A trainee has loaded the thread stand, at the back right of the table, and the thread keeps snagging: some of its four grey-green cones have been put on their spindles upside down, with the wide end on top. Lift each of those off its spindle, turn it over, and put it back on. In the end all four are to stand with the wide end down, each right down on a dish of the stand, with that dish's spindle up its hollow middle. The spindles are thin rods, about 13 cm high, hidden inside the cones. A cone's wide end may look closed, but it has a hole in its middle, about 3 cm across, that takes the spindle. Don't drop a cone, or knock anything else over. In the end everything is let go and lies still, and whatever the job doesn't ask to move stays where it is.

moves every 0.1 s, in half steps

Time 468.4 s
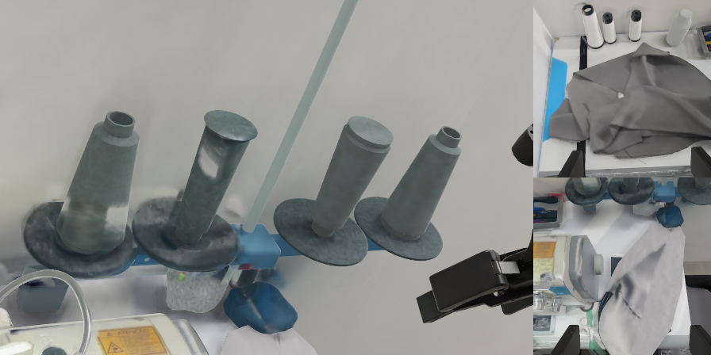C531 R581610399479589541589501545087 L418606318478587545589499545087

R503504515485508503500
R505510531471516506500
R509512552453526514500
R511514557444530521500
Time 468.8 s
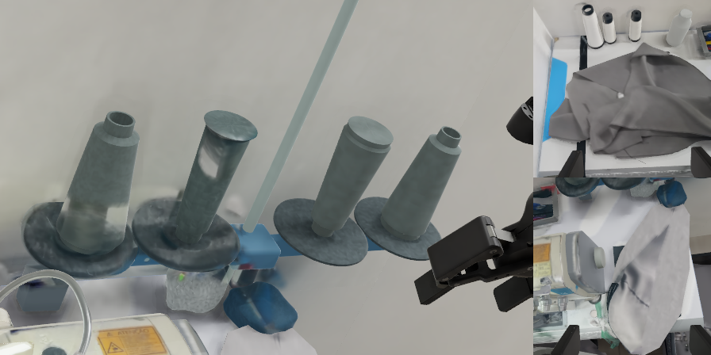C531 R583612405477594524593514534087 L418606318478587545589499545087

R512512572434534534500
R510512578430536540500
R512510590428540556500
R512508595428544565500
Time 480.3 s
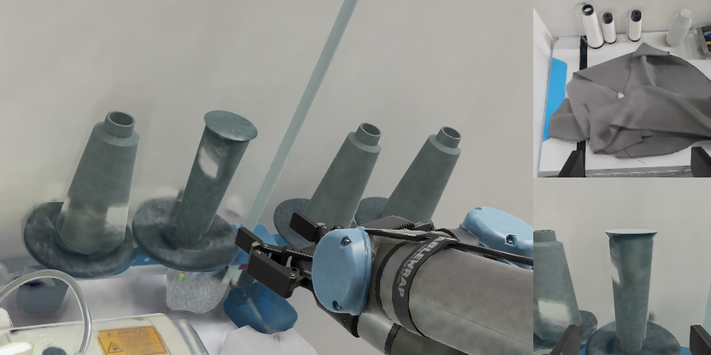C531 R552653475432514572573500568088 L418606318478587545589499545087

R455506550506500506500
R443510559509500508500
R436514567512500511500
R439514566512500511500
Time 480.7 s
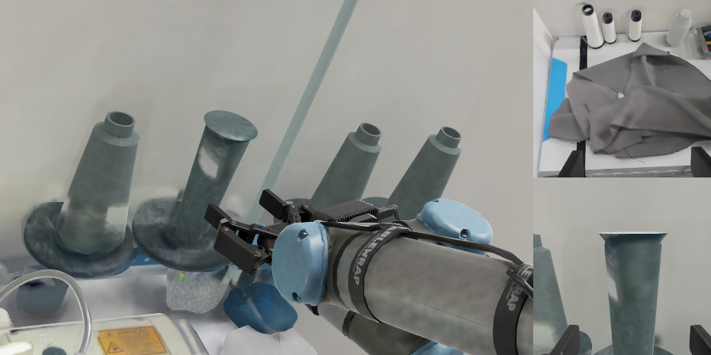C531 R543655485432506573573500568088 L418606318478587545589499545087

R446512557510500510492
R456510548508500507493
R470506531504500505460
R478504522502500501460
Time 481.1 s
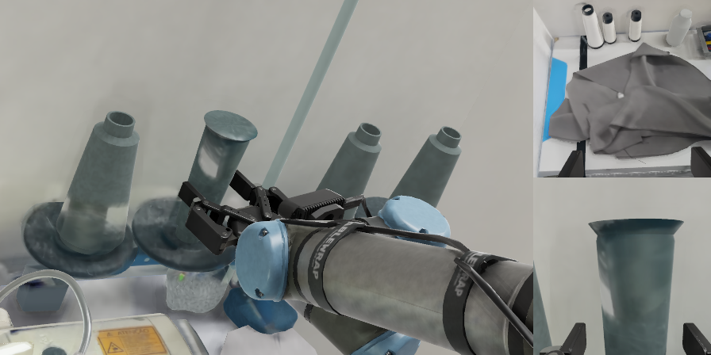C531 R536656493432500573573500568071 L418606318478587545589499545087

R490502510502500501460
R494502506500500500460
R499504502500500500460
R499504502500500500460
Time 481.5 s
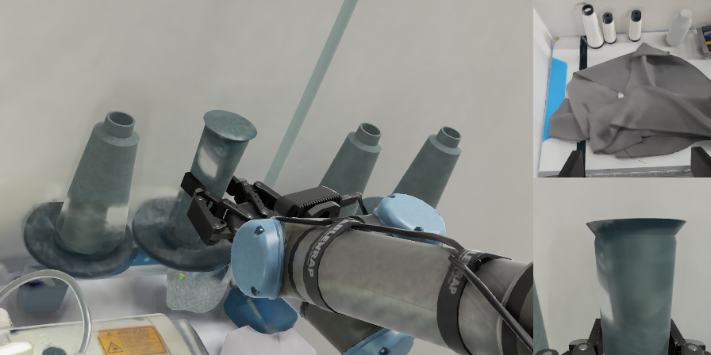C531 R535656494432500573573500568050 L418606318478587545589499545087

R499504502500500500460
R497504501
R500504500
hold
R500490500
R500476500498500496490
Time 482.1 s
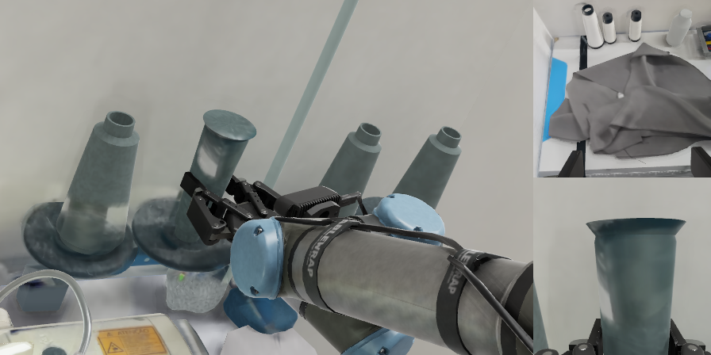C531 R535656494432499573573500568050 L418606318478587545589499545087

R500438500
R499404502
R499372502
R499362502
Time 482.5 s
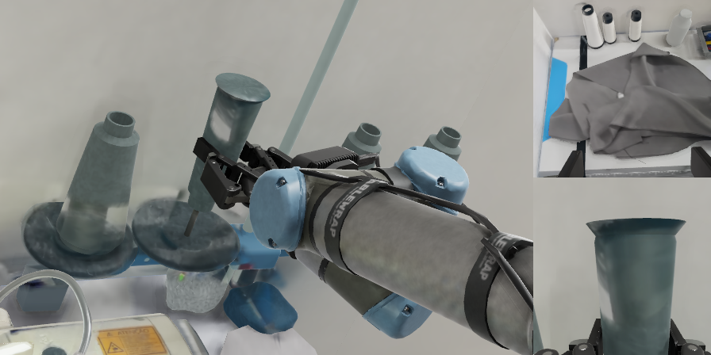C531 R535640494432502573573500568050 L418606318478587545589499545087

R500366500
R500380500
R498410492483500520490
R495428485465502540490
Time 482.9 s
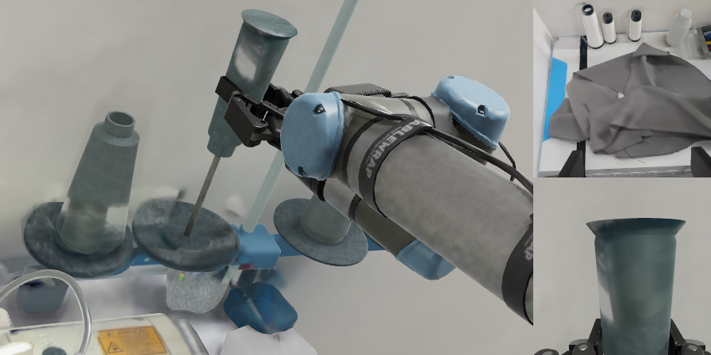C531 R534622494432502573573503568050 L418606318478587545589499545087

R493460475446502561490
R493476475439502569490
R494490474429500579490
R494492474423500585490
